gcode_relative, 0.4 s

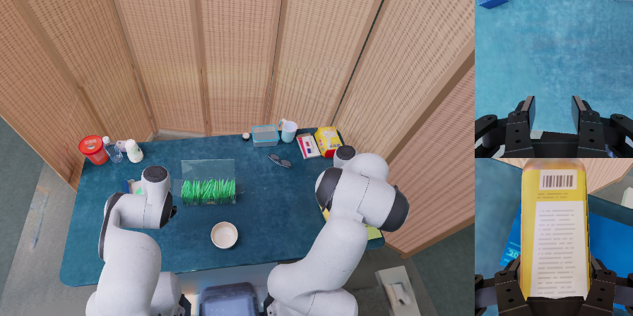R 529 -558 79, 16 -33 -93, -89 -45 0, 54. L 298 257 203, -2 18 -98, 10 -98 -18, 36. Camera -126 -22 1228, 57 -2 -82, -2 -100 2

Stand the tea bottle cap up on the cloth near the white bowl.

T1 G91 G1 X-18.8 Y36.9 Z46.9 A8.9 B2.8 C-1.2 S14.6
T2 G91 G1 X0.0 Y0.0 Z0.0 A0.0 B0.0 C0.2 S35.9
